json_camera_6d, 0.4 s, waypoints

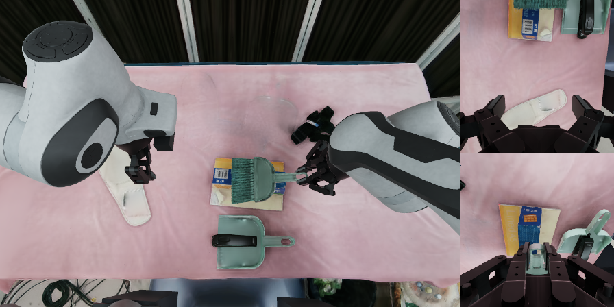R 180 54 707, -48 33 82, 0 93 -37, 18. L -161 4 603, 5 37 93, -1 93 -37, 85. Camera 834, -1 -37 -93
{"right": {"position": [0.180, 0.054, 0.707], "rotation": [0.878, 0.178, 0.444, -0.001, 0.929, -0.371], "gripper": 0.018}, "left": {"position": [-0.161, 0.004, 0.603], "rotation": [0.999, -0.007, -0.054, -0.013, 0.927, -0.374], "gripper": 0.085}}

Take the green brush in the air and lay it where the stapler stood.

{"right": {"position": [0.252, 0.076, 0.707], "rotation": [0.851, 0.184, 0.492, 0.013, 0.929, -0.370], "gripper": 0.000}, "left": {"position": [-0.171, 0.004, 0.600], "rotation": [1.000, -0.014, -0.012, 0.009, 0.927, -0.376], "gripper": 0.085}}
